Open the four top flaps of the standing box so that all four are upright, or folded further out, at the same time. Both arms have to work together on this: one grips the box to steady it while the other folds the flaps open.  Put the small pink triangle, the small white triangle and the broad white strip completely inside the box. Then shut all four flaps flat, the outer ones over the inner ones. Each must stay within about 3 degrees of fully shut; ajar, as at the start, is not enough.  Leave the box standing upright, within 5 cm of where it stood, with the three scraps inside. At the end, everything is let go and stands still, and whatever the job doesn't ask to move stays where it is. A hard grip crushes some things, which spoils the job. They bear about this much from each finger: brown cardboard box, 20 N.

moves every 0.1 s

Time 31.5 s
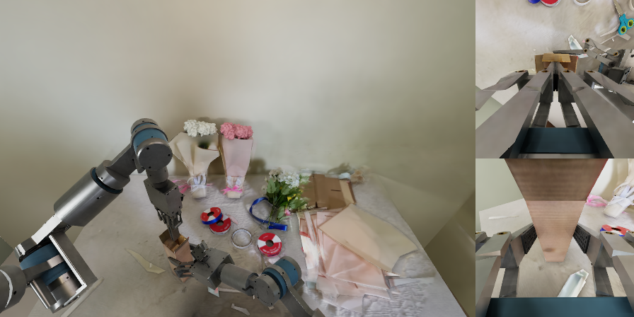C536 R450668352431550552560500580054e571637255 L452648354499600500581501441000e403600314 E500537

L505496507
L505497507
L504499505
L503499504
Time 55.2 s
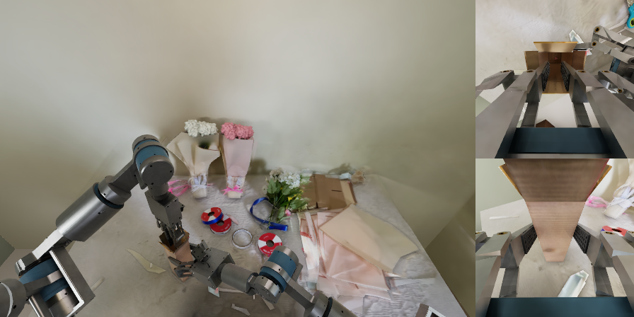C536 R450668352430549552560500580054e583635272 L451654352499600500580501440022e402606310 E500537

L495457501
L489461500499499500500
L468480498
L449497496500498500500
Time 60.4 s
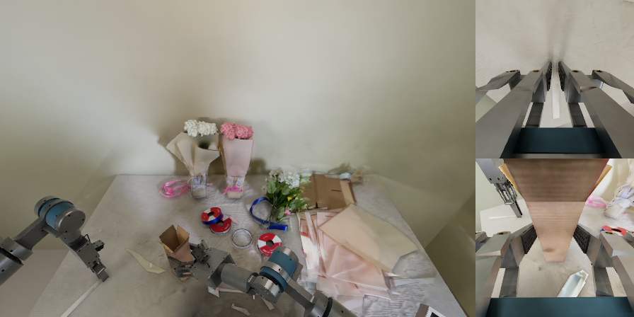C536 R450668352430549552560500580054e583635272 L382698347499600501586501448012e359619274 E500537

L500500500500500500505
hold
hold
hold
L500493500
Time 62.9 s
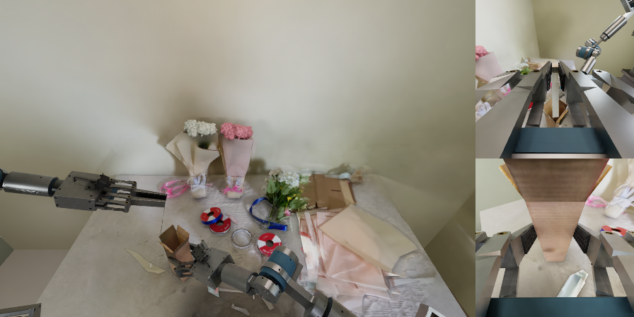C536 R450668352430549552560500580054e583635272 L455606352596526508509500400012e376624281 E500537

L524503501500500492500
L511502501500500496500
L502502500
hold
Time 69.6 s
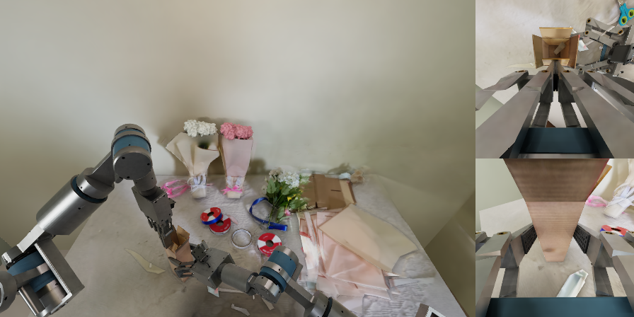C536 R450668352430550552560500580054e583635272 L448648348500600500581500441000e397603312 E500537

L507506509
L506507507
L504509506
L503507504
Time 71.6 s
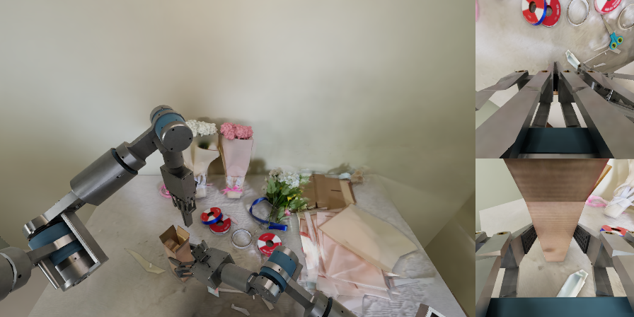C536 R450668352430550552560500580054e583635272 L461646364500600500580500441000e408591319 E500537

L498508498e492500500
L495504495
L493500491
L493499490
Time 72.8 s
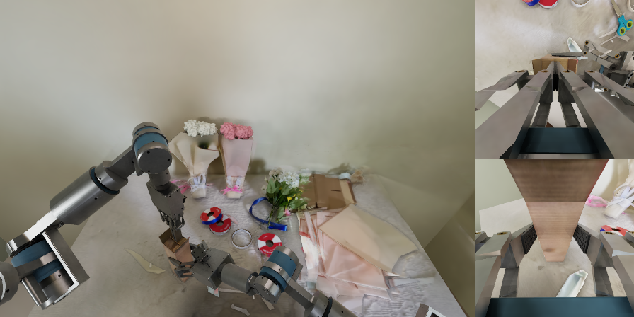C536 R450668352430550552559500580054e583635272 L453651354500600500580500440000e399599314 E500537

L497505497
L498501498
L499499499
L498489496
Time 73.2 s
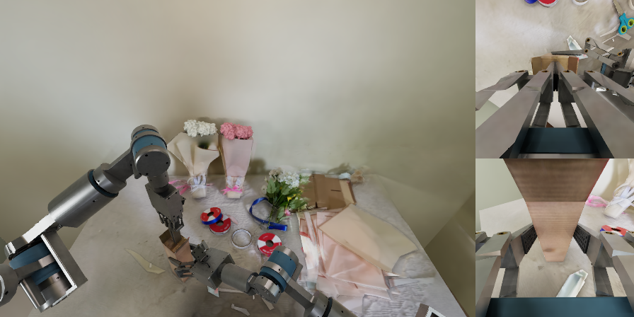C536 R450668352430550552559500580054e583635272 L453652353500600501580500440000e398599314 E500537

L495479493
L494478492
L493480491
L496489495
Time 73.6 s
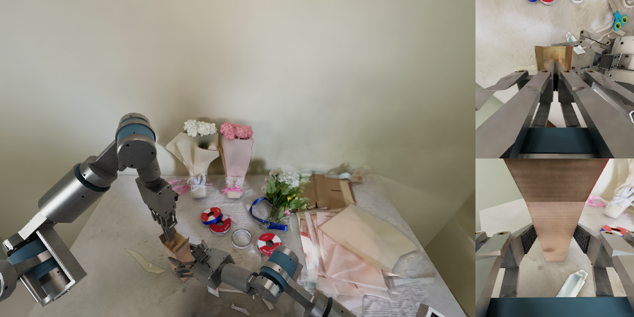C536 R450668352430550552559500580054e583635272 L450643349500600500580500440000e398597315 E500537

L499498499
hold
hold
L497499511
L493499522499499501500
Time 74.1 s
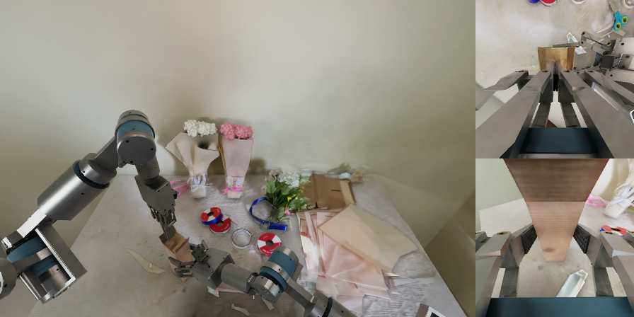C536 R450668352430550552559500580054e583635272 L449642352499600500580500440000e397596316 E500537

L488499519
L485499513
L485500511
L485501511
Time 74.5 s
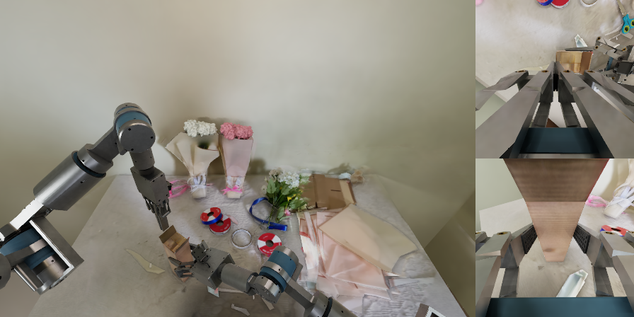C536 R450668352430550552560500580054e583635272 L443642358499600500581501441000e395593317 E500537

L489504508
L492507506
L496511503
L498513501
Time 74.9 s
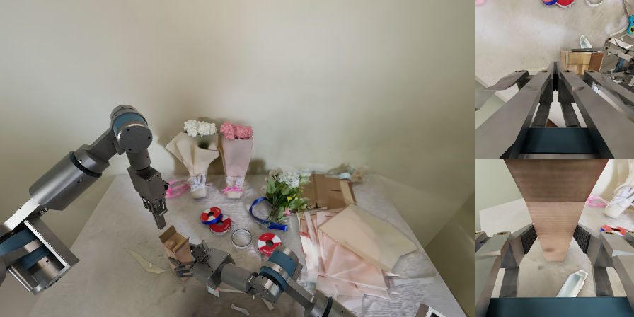C536 R450668352430550552560500580054e583635272 L440645361499600500581501441000e392593316 E500537

L500510499
L502508498
L506504496
L509500493
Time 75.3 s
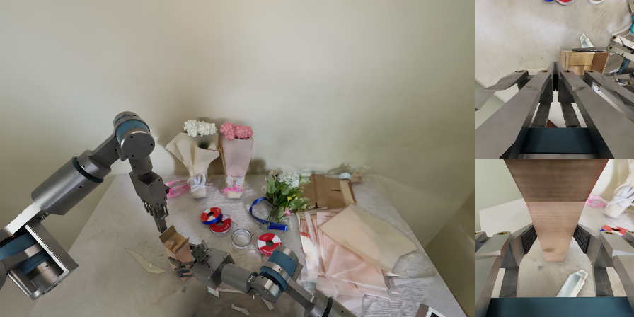C536 R450668352430550552560500580054e583635272 L441648360499600500581501441000e392595315 E500537

L510499493
L509499494
L509500493
L510501492
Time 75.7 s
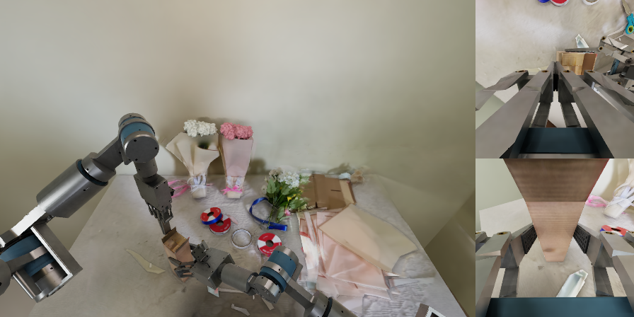C536 R450668352430550552559500580054e583635272 L445648357499600500581501442000e395596315 E500537

L510504493
L509506494
L506504495
L503501497
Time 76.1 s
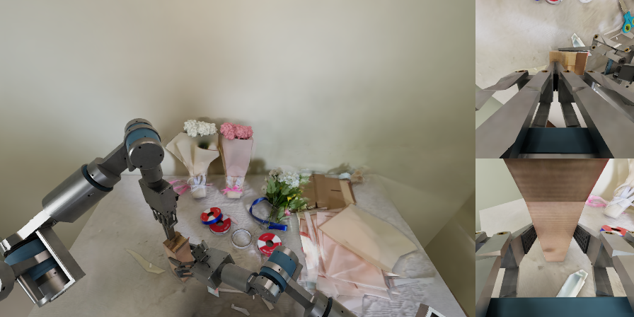C536 R450668352430550552559500580054e583635272 L448649354499600500581501441000e397598315 E500537

L504493497
L506487496
L512485492
L516485489
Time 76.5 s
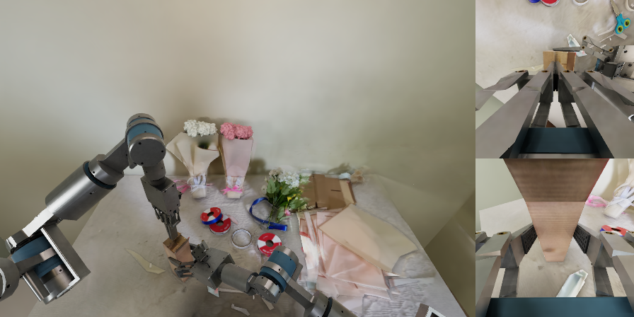C536 R450668352430550552559500580054e583635272 L452644352499600499581500442000e400597316 E500537

L517490488
L518495487
L517499488
L516501489
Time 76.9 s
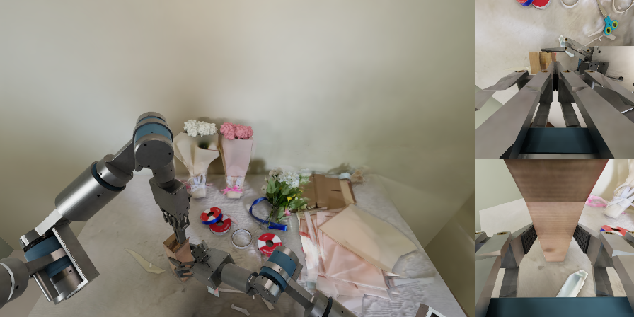C536 R450668352430550552559500580054e583635272 L459642347499600500581500442000e406596316 E500537

L511504491
L507507494
L504510497
L502512499
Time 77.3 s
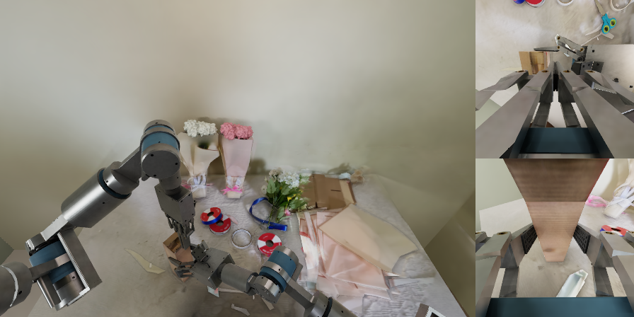C536 R450668352430550552559500580054e583635272 L462645344499600499581501441000e408598315 E500537

L500511500
L498508501
L493504504
L490500507
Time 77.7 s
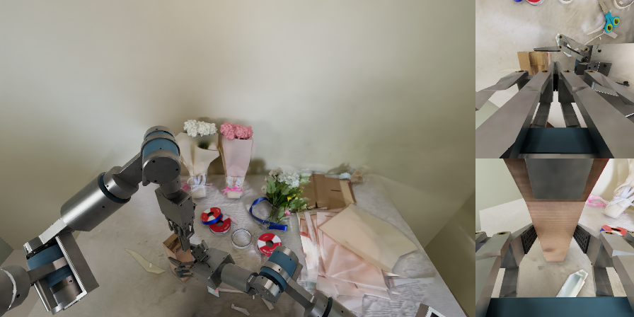C536 R450668352430550552559500580054e583635272 L461648345499600500581501441000e406600314 E500537

L491499507
L492499507
L491500507
L490501507
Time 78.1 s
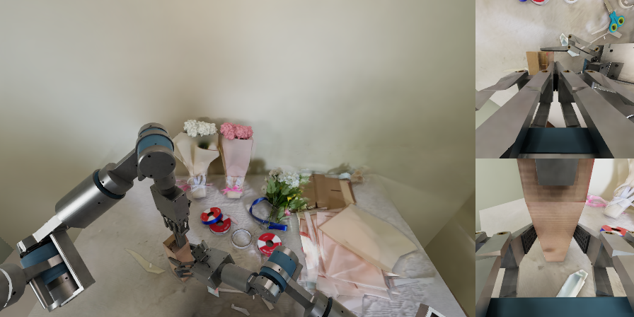C536 R450668352430550552559500580054e583635272 L457648348499600499581500441000e403599314 E500537

L490504507
L491506506
L494502504
L496498503
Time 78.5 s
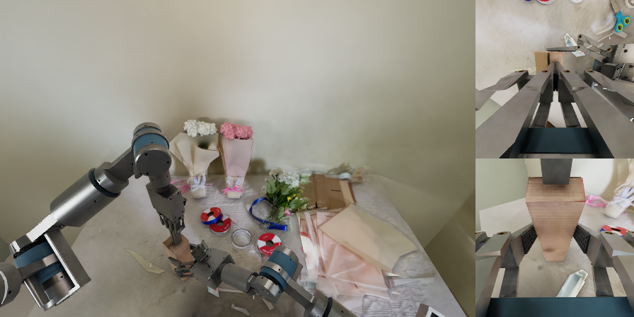C536 R450668352430550552559500580054e583635272 L454649350499600500581501441000e400598315 E500537

L495495504500521500500
L493492505500540500500
L493497505500545500500
L496505503500547500500
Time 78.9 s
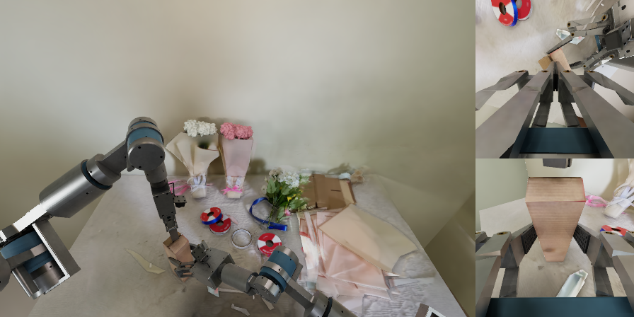C536 R450668352430550552559500580054e583635272 L452647352499600500533500406000e395594317 E500537

L498507502500529500500e495502498
L499507500500510500500e501509496
L500505499500503500500
hold
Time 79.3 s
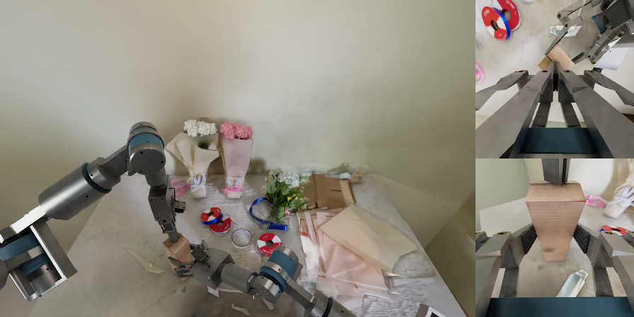C536 R450668352430550552559500580054e583635272 L451650352499600500515501401000e394594316 E500537

hold
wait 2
L500502500
L500503500
L500504499500500499500
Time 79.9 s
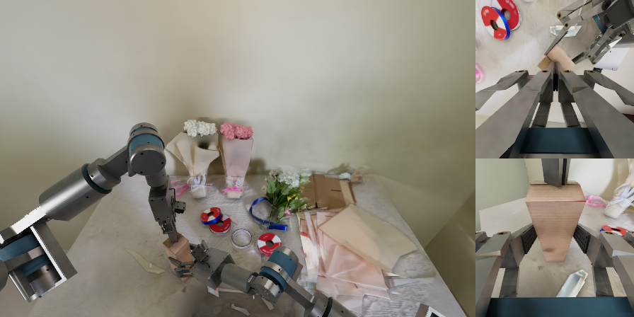C536 R450668352430550552559500580054e583635272 L451651352499600500515501401000e394595316 E500537

L501503499
L500502500
Le505507497
L500502500e506508497
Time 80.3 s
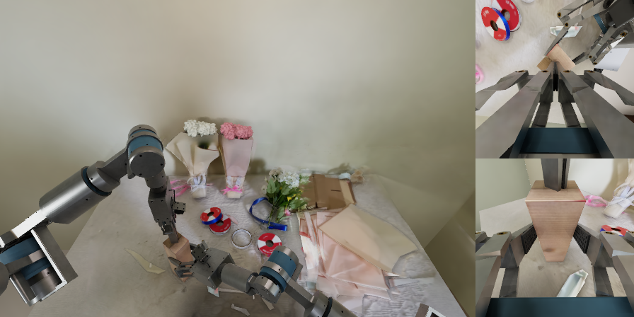C536 R450668352430550552560500580054e583635272 L451651353500600501515501401000e394596315 E500537

L501503500
L500500500
L500500500
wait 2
L500494500
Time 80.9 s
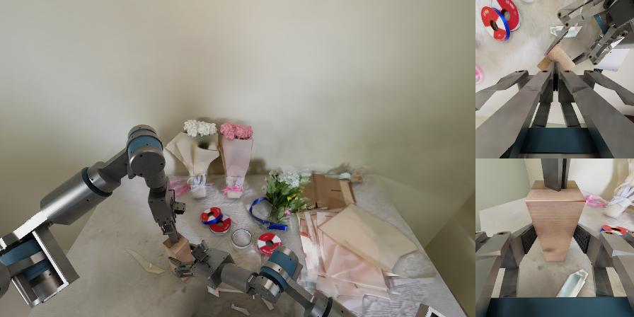C536 R450668352430550552560500580054e583635272 L451651352500600501515501401000e395597315 E500537

L500487500
R500500500500500500517 L498475498500500500506
R500500500500500500517 L495466496500500500506
R500500500500500500526 L486469490500500500522
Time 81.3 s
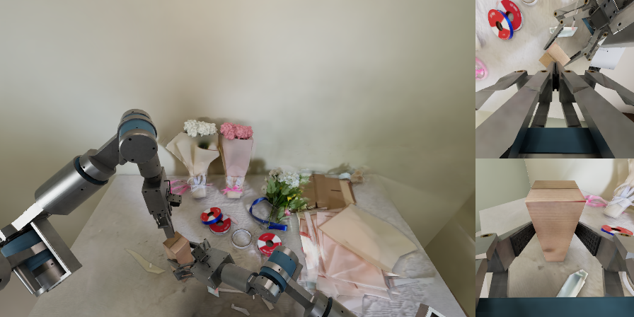C536 R450668352430550552560500580071e583635272 L450641351499600500515500401004e395593317 E500537

R500500500500500500516 L478474485500500500522
R505497496500500500509 L475477483500500500532
R509493493 L474480483500500500521
R518488487 L481486488500500500519
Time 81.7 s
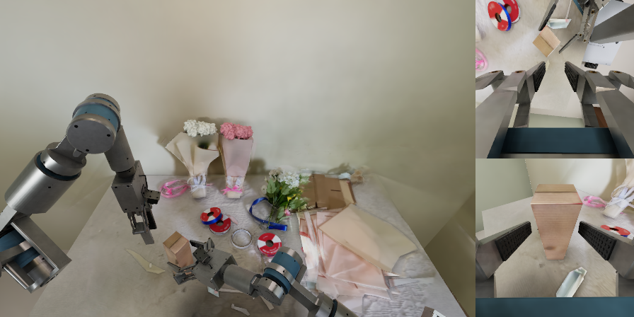C536 R453665350430549552559500580083e585636270 L439631344500600500516500401039e389592316 E500537

R526483481 L488491492500500500510
R528481480 L495496496500501500506e487491501
R528481480 Le487489502
R521488486
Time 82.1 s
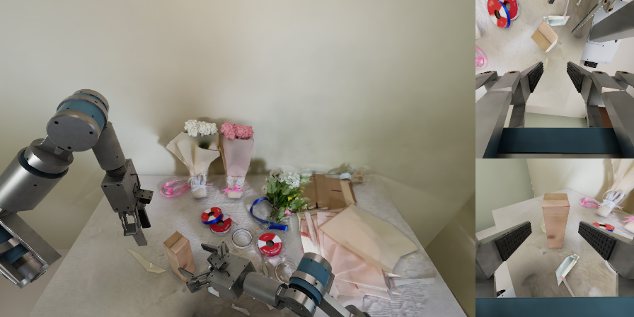C536 R464657342430549552559500580083e594638265 L437629342500600500515500401045e385589317 E500537

R513493491e507503490
R507496496e502502493
R502499499
hold
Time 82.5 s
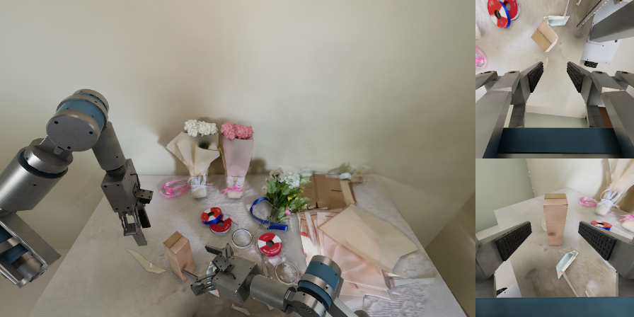C536 R467657340430550552560500580083e596639263 L437629342500600500515500401045e385589317 E500537

hold
hold
hold
hold
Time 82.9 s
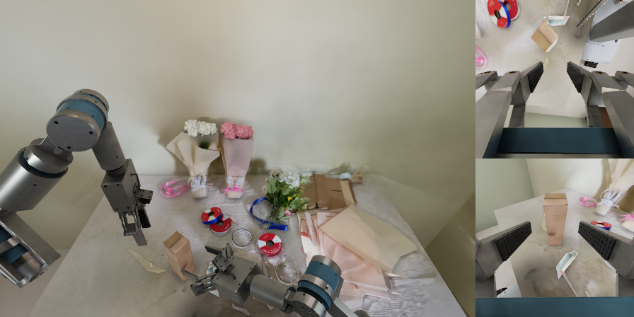C536 R467657340430550552560500580083e596639263 L437629342500600500515500401045e385589317 E500537

hold
hold
hold
hold
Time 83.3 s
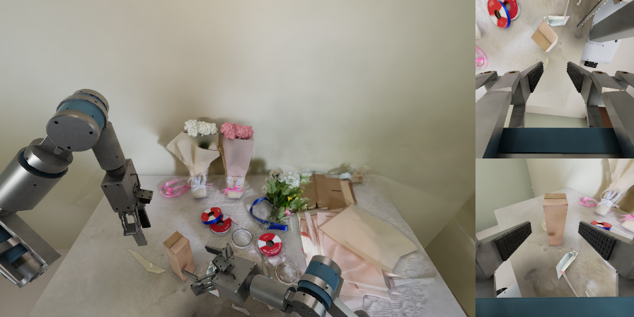C536 R467657340430550552560500580083e596639263 L437629342500600500515500401045e385589317 E500537

hold
hold
hold
hold
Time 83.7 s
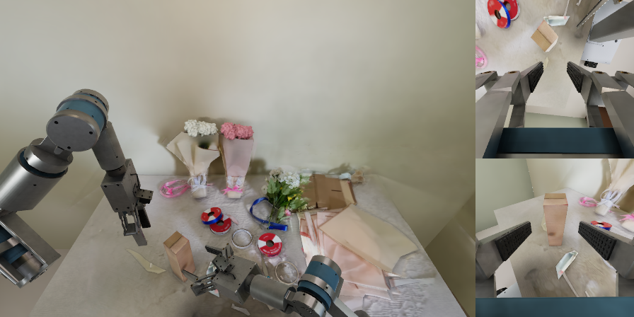C536 R467657340430550552560500580083e596639263 L437629342500600500515500401045e385589317 E500537

done
